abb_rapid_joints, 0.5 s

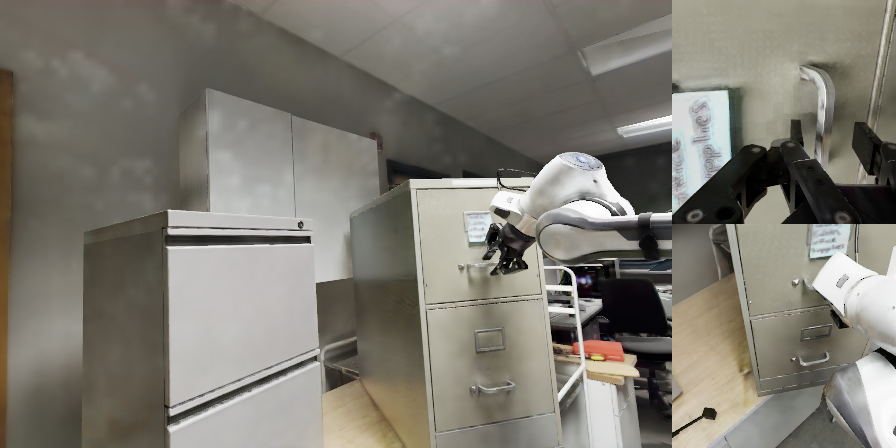R joints 12 -48 -38 -126 -44 138 -70, 413 -360 535, 70 -43 -57, -49 29 -82, 43. Camera 56 522 591, 73 -68 8, -68 -73 -5
MoveAbsJ [11.6,-47.7,-37.7,-125.6,-43.9,138.1,-70.2], vmax, fine, tool0;
g_MoveTo 43.3;

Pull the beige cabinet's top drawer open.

MoveAbsJ [12.1,-47.7,-38.4,-125.6,-45.0,139.1,-70.1], vmax, fine, tool0;
g_MoveTo 43.6;
